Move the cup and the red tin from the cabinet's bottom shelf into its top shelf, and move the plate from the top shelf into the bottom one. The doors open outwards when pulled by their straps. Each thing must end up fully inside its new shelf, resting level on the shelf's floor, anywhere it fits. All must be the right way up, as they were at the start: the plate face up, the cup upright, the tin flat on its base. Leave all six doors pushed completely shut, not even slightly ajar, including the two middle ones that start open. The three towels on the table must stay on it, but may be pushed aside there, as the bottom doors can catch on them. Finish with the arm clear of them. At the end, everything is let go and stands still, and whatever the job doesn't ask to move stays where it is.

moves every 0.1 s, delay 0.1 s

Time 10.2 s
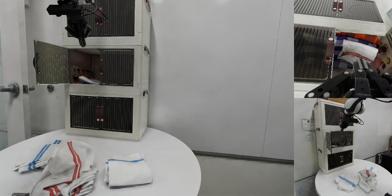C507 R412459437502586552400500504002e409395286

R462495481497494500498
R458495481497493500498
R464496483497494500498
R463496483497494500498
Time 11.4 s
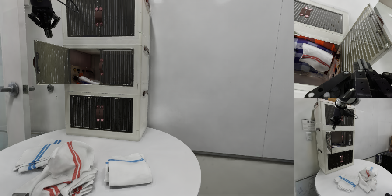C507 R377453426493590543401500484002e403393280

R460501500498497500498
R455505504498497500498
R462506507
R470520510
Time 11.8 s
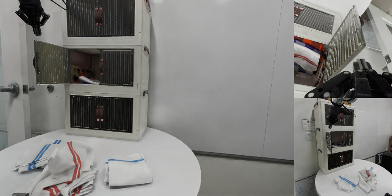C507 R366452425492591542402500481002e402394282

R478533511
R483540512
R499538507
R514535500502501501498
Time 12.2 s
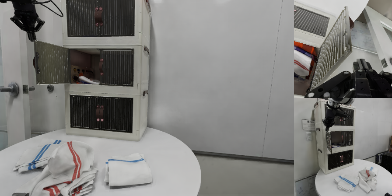C507 R361461427492592539402500480002e401395285

R522527494
R534516489502503501498
R542508485502504501498
R547502482502504501498
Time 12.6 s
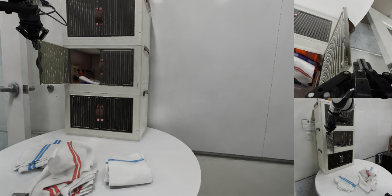C507 R369467426494591540401500484002e402395285

R538502483502502501498
R537502485503503502498
R538502489504504502498
R543502491505505503498
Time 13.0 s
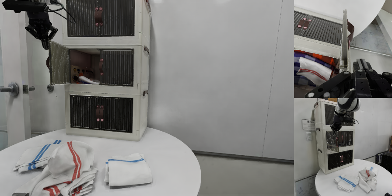C507 R382467424497591541401502489002e404393281

R536503492504503503498
R537503497505504503498
R538502502506504502498
R542502506507505502498
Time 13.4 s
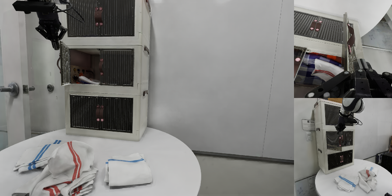C507 R394467424499590544400502496002e406392278

R534502505506504502498
R534502510506504502498
R533502517506503502498
R536502523507504502498
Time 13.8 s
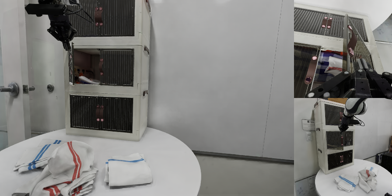C507 R405467426502588548400502502002e407393279

R530504522506503502498
R528504530506502502498
R526503537506502502498
R527501544506502502498
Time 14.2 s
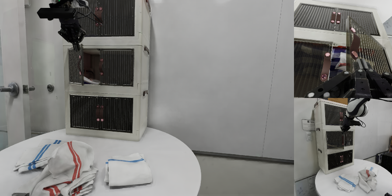C507 R414467431504586551400501506002e409394282

R523501539505501501498
R519502540505500501498
R515502537504500501498
R512501536504499501498
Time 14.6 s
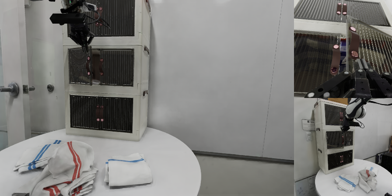C507 R420467440506585553400501509002e410397289

R510501533503499501498
R509501529503499501498
R506501522
R504501518
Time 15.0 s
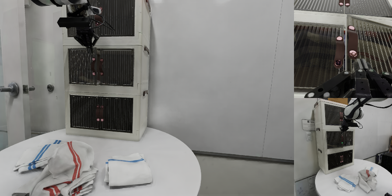C507 R423467446506583555400501510002e411400294

R503501516
R503501516
R503501516
R503502516
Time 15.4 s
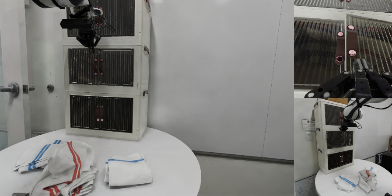C507 R424467449506583555400501510002e411401296

R503502515
R502502513
R502502511
R501502509
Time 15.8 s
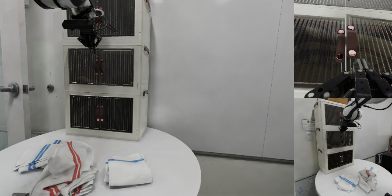C507 R424467451506583555400501510002e411402298

R501502507
R500502505
R500501503
R498501502
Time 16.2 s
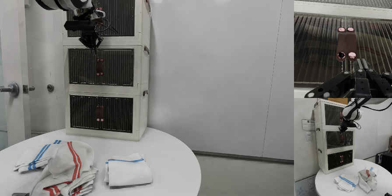C507 R425468453505583556400500508002e411403300

R498500500
R497499499
R498499499
R500500498
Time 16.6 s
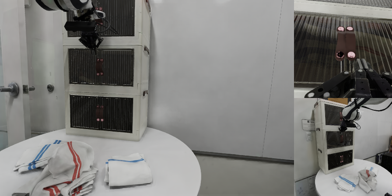C507 R424468453504583556400500508002e411404300

hold
R501500498
hold
hold
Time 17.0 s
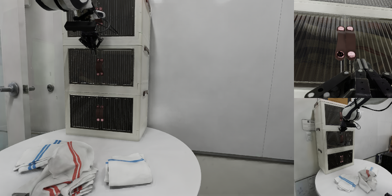C507 R424468453505583556400500508002e411403299

hold
R495487479500501500498
R491474461500502500498
R490458455502510499514
R492446455505517498508
R496445464506522496514
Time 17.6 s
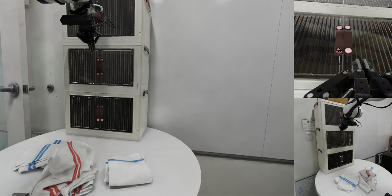C507 R423458447508581558401500514014e410399293

R499450474507525496505
R503455483508526496516
R504457490509527496509
R505456495509527496516
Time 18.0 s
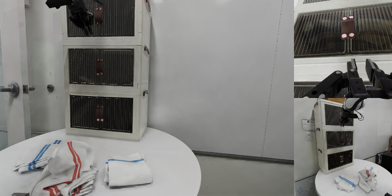C507 R422442441526577559408502538029e407395285

R505452498510527496509
R504449501510527496516
R504448502510527495509
R503463505508519496507
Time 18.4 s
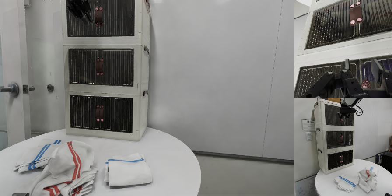C507 R423428439543571555421501561047e405394284

R502478508506511497500
R503493511504506497500
R504499510503503497500
R503500509502502497500
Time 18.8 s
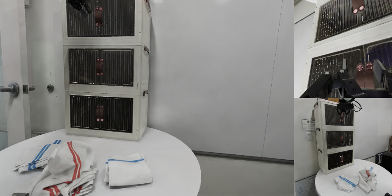C507 R424423439549569553427499568047e404395285

R500499508502501498500
R499498507
R499498505
R499498503
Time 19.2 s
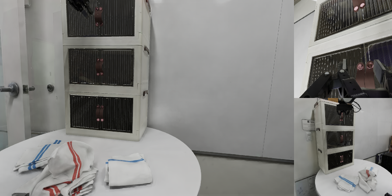C507 R424423440551567554427500569047e404396286

hold
hold
hold
hold
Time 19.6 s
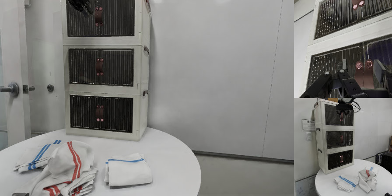C507 R424422441551567554427500569047e403396288

hold
R501499510
R502497521
R503495531500501500500
R505495537
R511498532
R516499525
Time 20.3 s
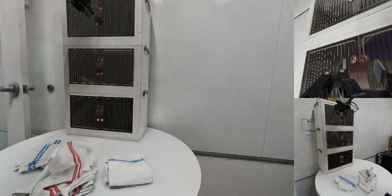C507 R424421449552565555428499570047e403399293

R514500516
R510499508497499501500
R500500500500500500500
hold
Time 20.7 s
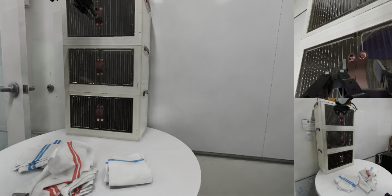C507 R426421450553566554429500570047e402402297

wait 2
R502500502
R504500505500499501500
R506500507499498501500
R508500510
R508500510
R508500510
R508500509499498501460
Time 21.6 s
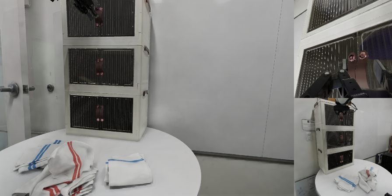C507 R426421451553566554429500570047e402402298

R508500508499498501460
R508500508499498501460
R508501507499498501467
R506501505498498501477
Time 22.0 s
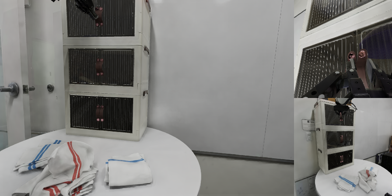C507 R426420452552566555428499570013e402403298

R509501503498499501487
R505501494499500500488
R502501486499500499488
R497502476
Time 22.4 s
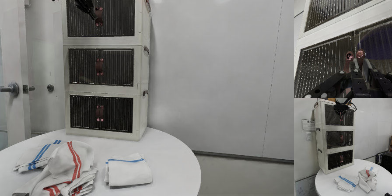C507 R426420452551567554428499569013e403402298

R492502466
R486502458499503499490
R482502453499505500490
R480502454499506500490
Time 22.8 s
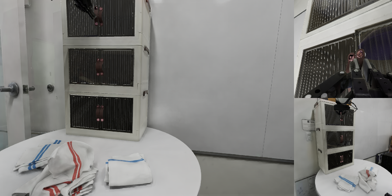C507 R425420448552566554429499570012e402400295

R482502462499505500490
R482502467499505500490
R482502472499505500490
R482502474499505500490
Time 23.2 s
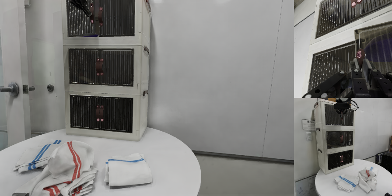C507 R422421441555567551433499574012e402398290

R482502475499504500490
R482502477499504500490
R482502477499503500490
R482502478500503499490
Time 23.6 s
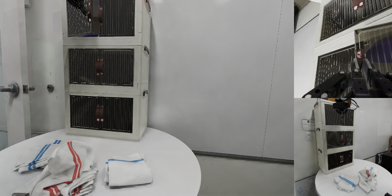C507 R420421438557567548436499577012e401397289

R482502479500503499490
R484502481
R486502483
R487501486
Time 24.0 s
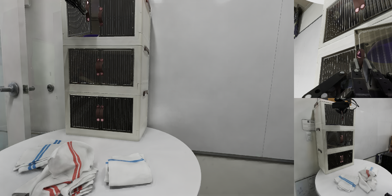C507 R419421437559567546439499579012e401397288

R488501486
R488501486
R488501486
R488501488
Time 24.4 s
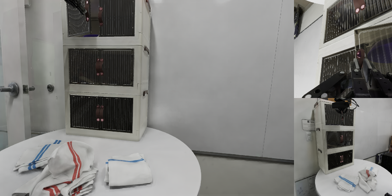C507 R418421435559566546439499579012e401396287

R491501491
R494501496
R497501500
R499501503
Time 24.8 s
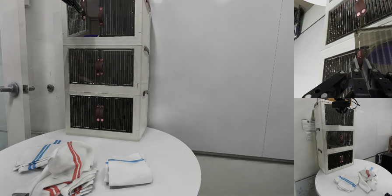C507 R416421432559567546439500579012e401395285

R501501504
R501501504
R501501504
R501501504
R501501504
R501501504
R501501504
R501501504
R501501504500499500529
R500501504500499500529
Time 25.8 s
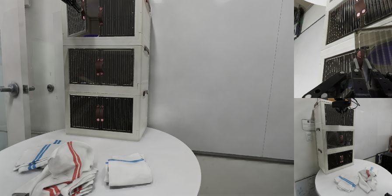C507 R416421432559566546439500579012e401395285

R492494496500497500528
R486486484500496500518
R492478479500489500509
R499473477501483500500
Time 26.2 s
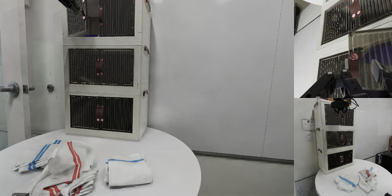C507 R411419434556566550434500575041e401394283

R510474475501478500500
R517478473501476500500
R520481472500475501500
R520483472500475501500
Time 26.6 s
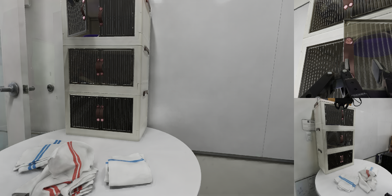C507 R412411432544563564418500557041e405391275

R524479476500475501492
R528476480501475501492
R535471485501475501485
R539468489501475500491
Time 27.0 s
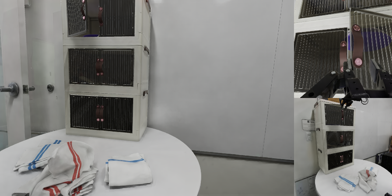C507 R418403430526561575405500533030e409389267

R540466495501475500483
R538464501501474500491
R525474517501481500486
R514486532500489500494
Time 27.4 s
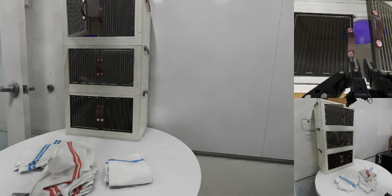C507 R431393430507559580400500508012e411390267

R503498537498495500495
R497505545498498501494
R499506548497499501494
R503503541498500502495
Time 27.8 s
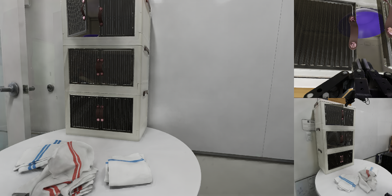C507 R430394442503559581400501503000e410392277

R506499527
R508496514
R493495504497500502500
R477496499497500502500
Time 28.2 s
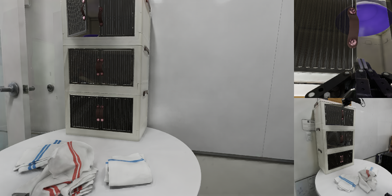C507 R429395450504558581400502504000e407396287

R475497497497500503500
R471502492497501503500
R472506486497502503500
R474506473497501503500
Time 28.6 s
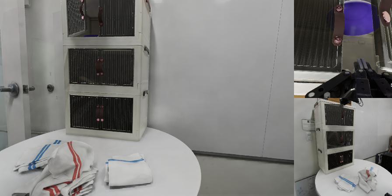C507 R420395451503559581400503501000e406395286

R475506460498499503500
R479504453498498504500
R477504448497497504500
R473504446497496504500
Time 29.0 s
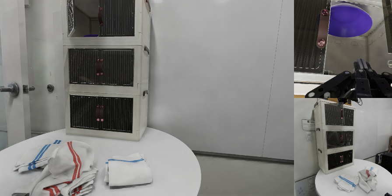C507 R412396445501559581400504499000e406393280

R470505449497496504500
R465506454497495504500
R462507459497495504500
R460506462497495504500
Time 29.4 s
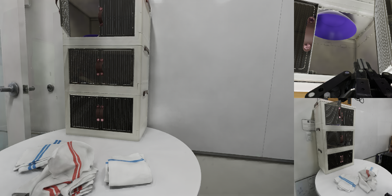C507 R401395435496560580400503492000e408390271

R470506469498497503500
R469505474498496503500
R467505478498495503500
R462505480498494503500
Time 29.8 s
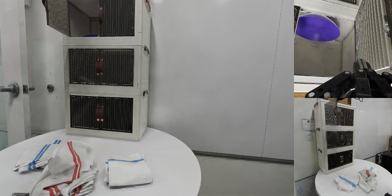C507 R389396431490560579401503486000e408389267

R469504482498496503500
R469506488498496503500
R470507493498496503500
R493512499498500503514
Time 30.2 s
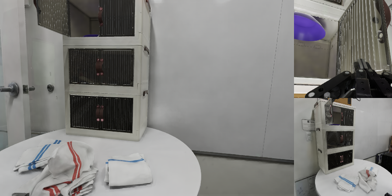C507 R377397429485561578402503480000e407389266

R516516504498504503512
R537519507498508503509
R539516505498508503500
R543516505498509504509
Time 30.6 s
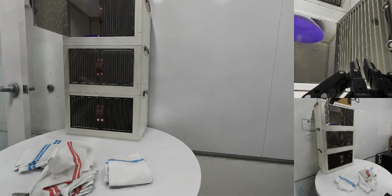C507 R382401432488561578402503482012e407390268

R544516505498510504510
R548517506498510504507
R541515504498509504500
R541516504498509504509
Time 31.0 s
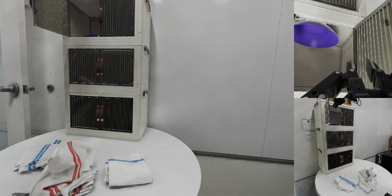C507 R393406435494562579401503489022e407390269

R542517505498510504509
R546518506498511504507
R540515505498509504500
R542516505498509503509
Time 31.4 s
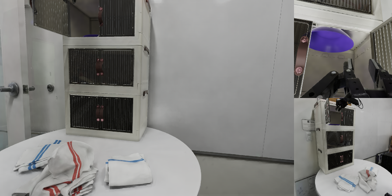C507 R404410438499562578400503497032e408390272

R543516506498510504509
R546516507499511504507
R540514506499510504500
R537512505499509504510
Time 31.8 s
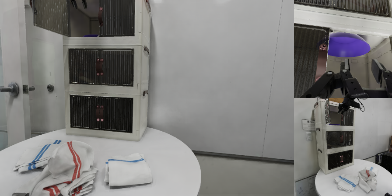C507 R416415440505563578400503504041e408391274

R532510504499508504509
R529507503499507504507
R526505503499507504500
R522503503500506504500
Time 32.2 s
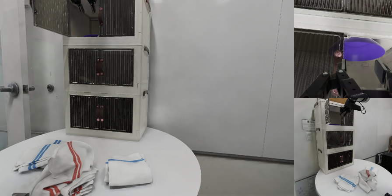C507 R423419442509563577400504509051e408392277

R519502503500506504500
R517501502500505505500
R516501502499505505500
R517500501500505504500
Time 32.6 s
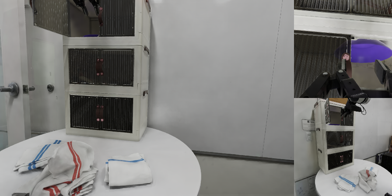C507 R426420443511563577401503511051e408392278

R517500501500505504500
R515500501500504504500
R512499500499504504500
R509497499499503504500
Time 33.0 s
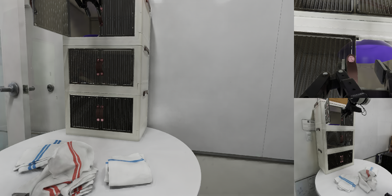C507 R429421444512563576401503513051e408393279

R507497499499503504500
R507497498499503504500
R507497498499503504500
R507498497499503503500
